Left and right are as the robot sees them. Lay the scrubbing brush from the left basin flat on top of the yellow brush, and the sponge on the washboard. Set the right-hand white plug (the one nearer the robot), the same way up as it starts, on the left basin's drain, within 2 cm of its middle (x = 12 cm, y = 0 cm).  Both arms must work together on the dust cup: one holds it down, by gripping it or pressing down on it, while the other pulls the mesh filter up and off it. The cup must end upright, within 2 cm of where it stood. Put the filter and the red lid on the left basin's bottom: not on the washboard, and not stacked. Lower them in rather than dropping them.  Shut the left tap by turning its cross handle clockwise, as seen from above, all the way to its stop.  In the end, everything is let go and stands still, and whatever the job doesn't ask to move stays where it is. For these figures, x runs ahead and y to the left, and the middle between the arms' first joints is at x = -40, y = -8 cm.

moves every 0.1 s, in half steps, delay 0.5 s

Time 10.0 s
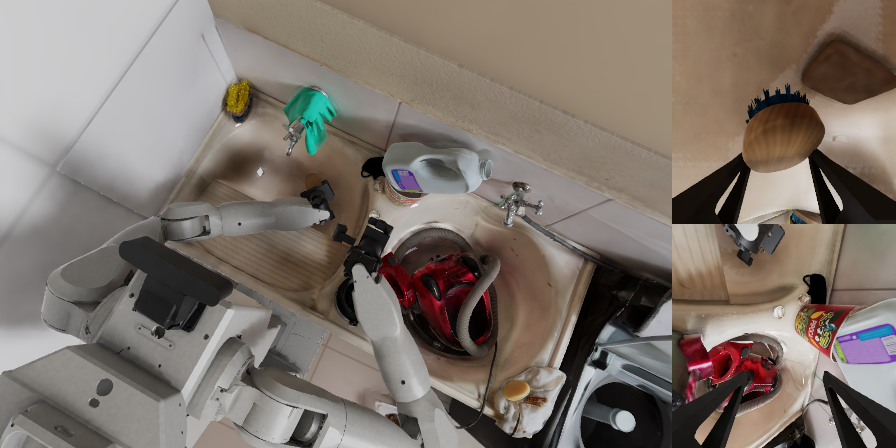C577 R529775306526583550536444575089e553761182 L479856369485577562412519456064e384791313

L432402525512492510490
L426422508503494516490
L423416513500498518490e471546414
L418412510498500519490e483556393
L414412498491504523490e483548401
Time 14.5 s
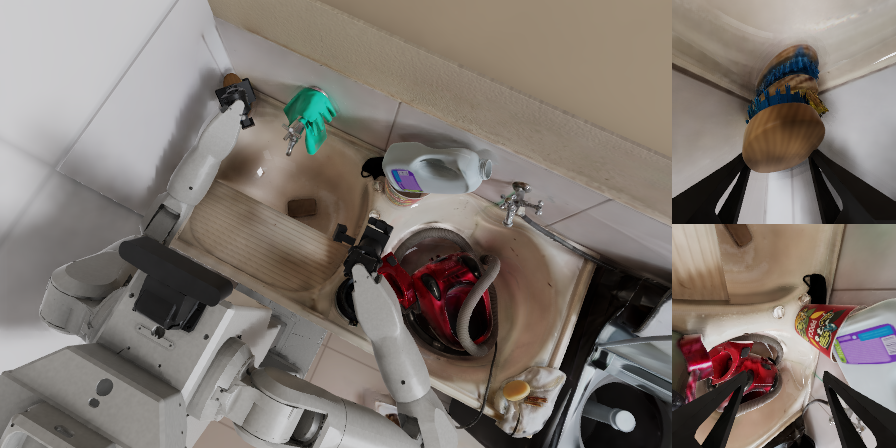C577 R529775306526583550536444575089e553761182 L417794429475575562408501462067e375793312

hold
L513482475505500503500
L524464450509500504500
L533456434511502504500
L538460430511502502500
L528478430512504499500
L523494427511508495500
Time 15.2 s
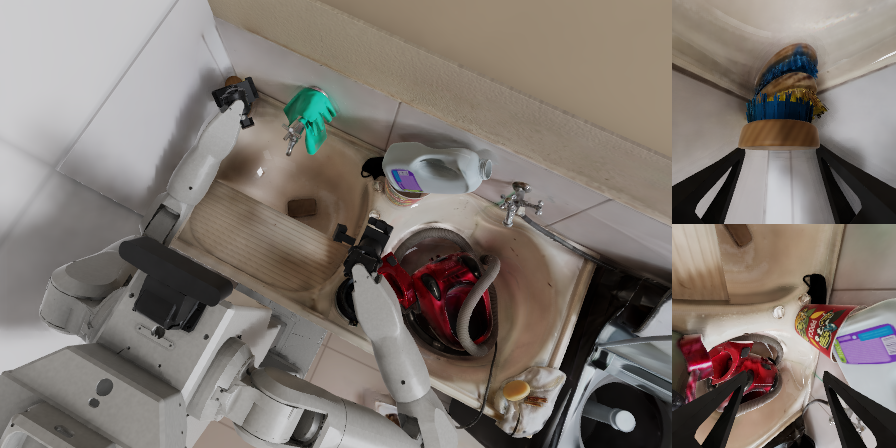C577 R529775306526583550536444575089e553761182 L416793429474574562408500461085e375793311

L514506433507508496500e486528437
L508520435507510494500e480528429
L510528432508512490500
L506536433506512490500
L498526455505508497500
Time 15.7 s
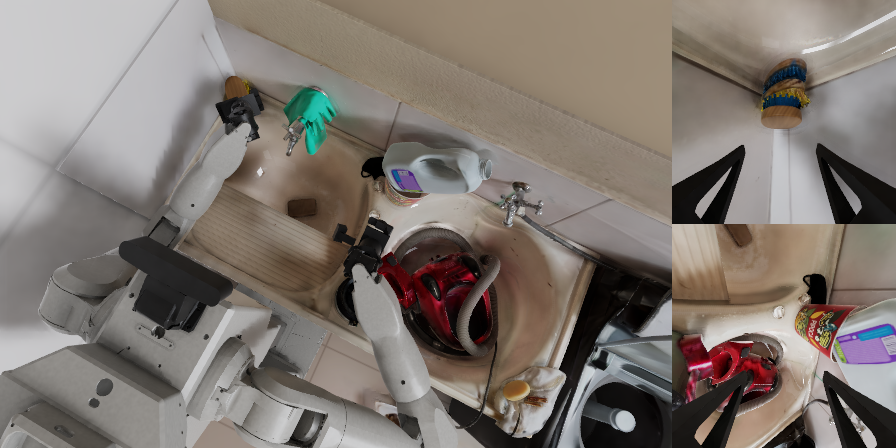C577 R529775306526583550536444575089e553761182 L423784414474567570407502463085e374797303

L499518466505506497505
L502508471505506495505e478506466
L501510469505506495500e476506466
L502514471503506497500
L501512477
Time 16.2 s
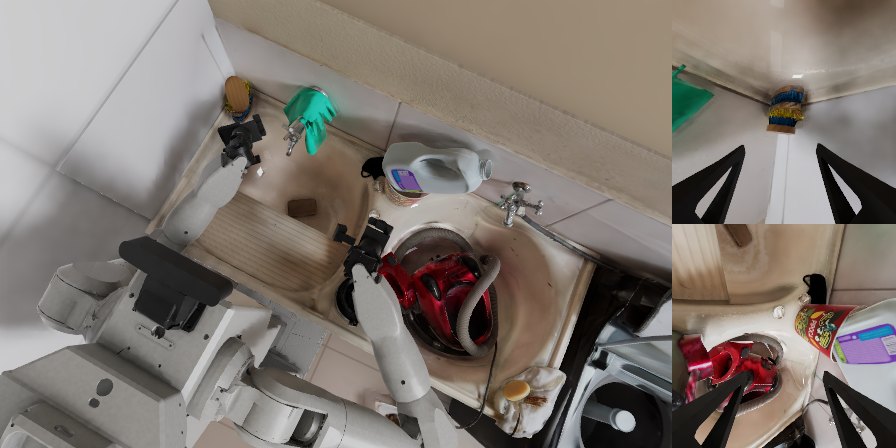C577 R529775306526583550536444575089e553761182 L426789398485563576405511472085e367803288

L499508484502502498500
L501504485503502497500
L503504485503504497500e473496498
L501508485e469496501
L497506488502504500500
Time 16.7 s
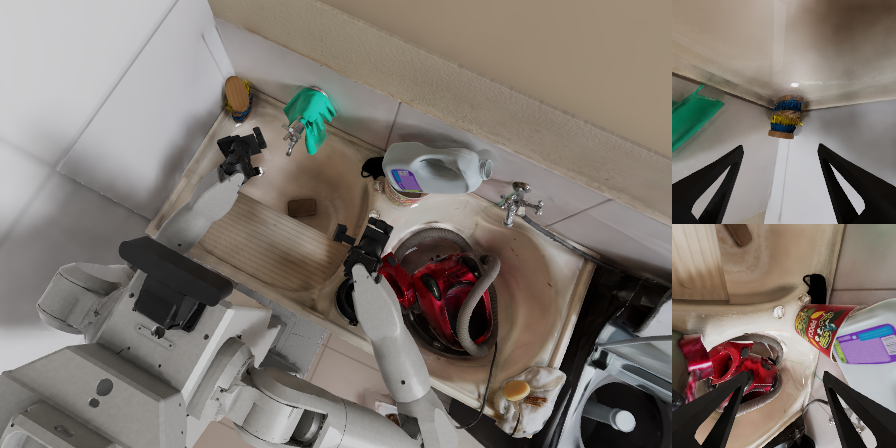C577 R529775306526583550536444575089e553761182 L427792391490561579404515477089e361804280

L499502494
hold
hold
hold
L506502501500500498500e502500502
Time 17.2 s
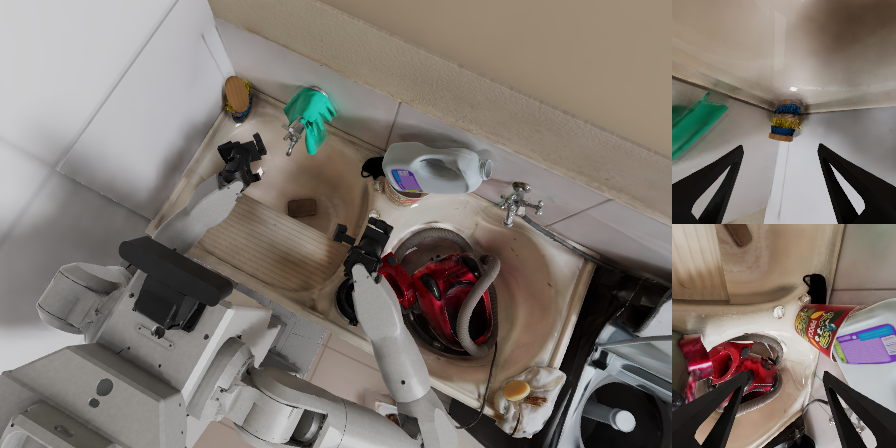C577 R529775306526583550536444575089e553761182 L427793388493559580404517479089e356803278

L518512498494502493500e505500505
L534528497491504488500e506500509
L552542495486506481500e509498512
L564556494481506478500e512498518
L574562492478504472500e513498524
L583568486475502469500e516496527
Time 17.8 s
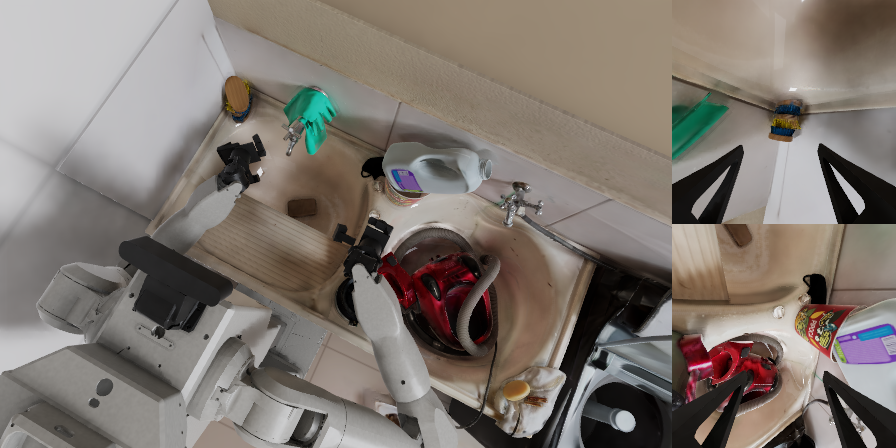C577 R529775306526583550536444575089e553761182 L427794387494559580404518480089e354803278

L586574481470500468500e517496529
L585578477466498468500e519494533
L585580475462494467500e520494535
L584578473460488468500e521492538
L576578473459484470500e521492538
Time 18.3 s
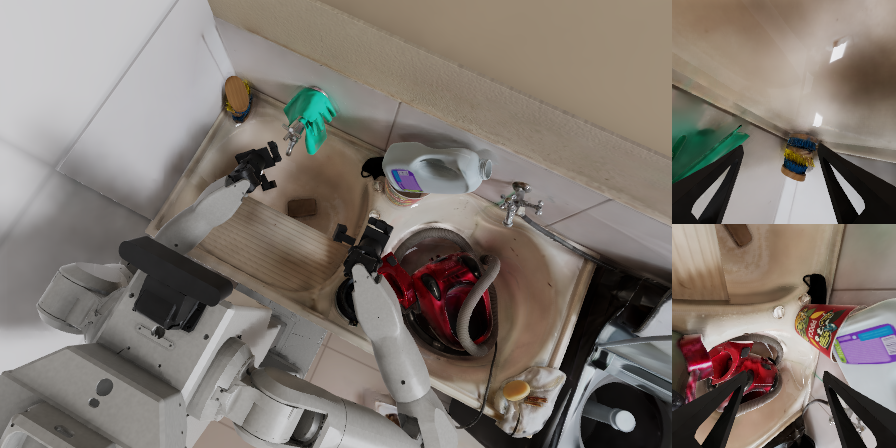C577 R529775306526583550536444575089e553761182 L443807383511571569408534480089e357803281

L570576472457480473500e521490538
L558574475456474477500e521490538
L548574477457472483500e521488538
L539570481458468487500e521488538
L529570483457466491500e521486538
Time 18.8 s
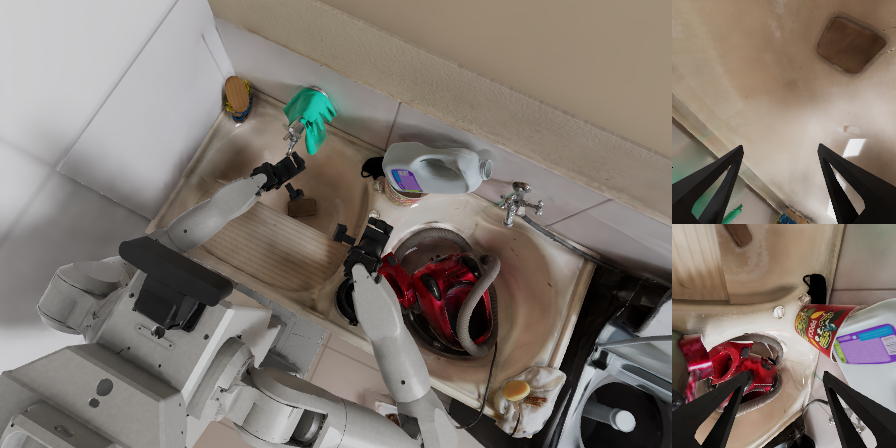C577 R529775306526583550536444575089e553761182 L466828374533584544423551460089e361802289

L518566488458464497500e518486537
L507562492462464502500e518486537
L501558496466464503500e517486533
L493554497469464507500e515486532
L487550497470466511500e515486530
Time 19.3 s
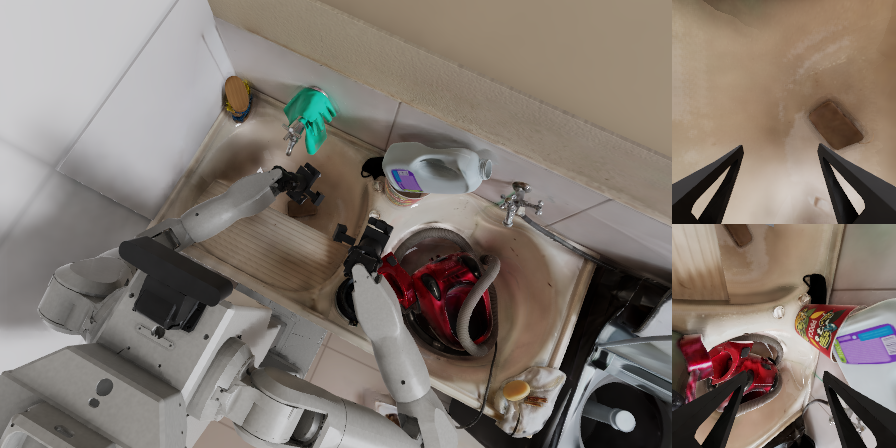C577 R529775306526583550536444575089e553761182 L480848365541589518447540425089e366799297

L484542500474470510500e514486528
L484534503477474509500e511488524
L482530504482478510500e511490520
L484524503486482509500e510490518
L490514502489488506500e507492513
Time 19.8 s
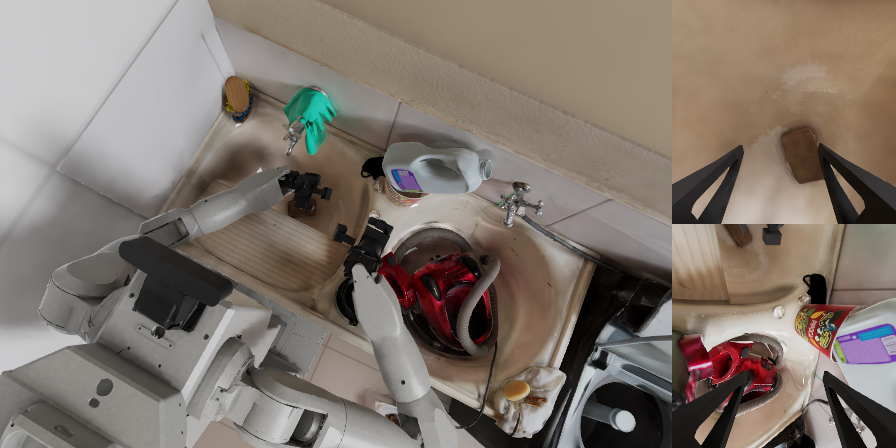C577 R529775306526583550536444575089e553761182 L481864360536593499475509404089e370797304

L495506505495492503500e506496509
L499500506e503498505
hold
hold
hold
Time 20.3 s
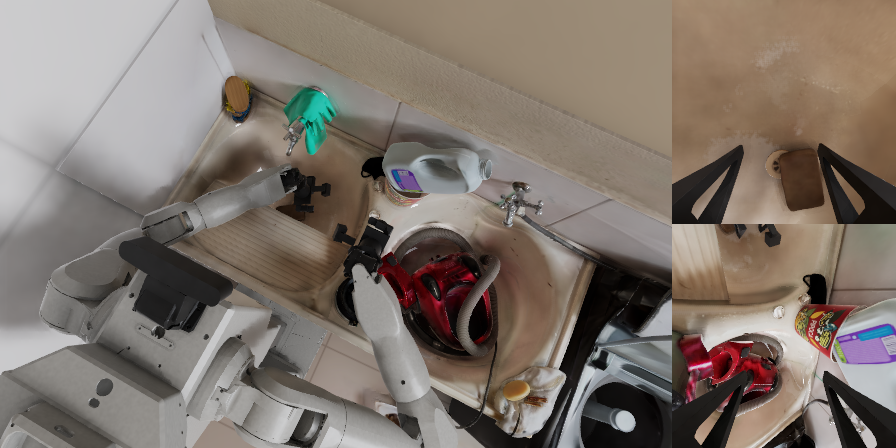C577 R529775306526583550536444575089e553761182 L477873358529595488495489401089e372794309

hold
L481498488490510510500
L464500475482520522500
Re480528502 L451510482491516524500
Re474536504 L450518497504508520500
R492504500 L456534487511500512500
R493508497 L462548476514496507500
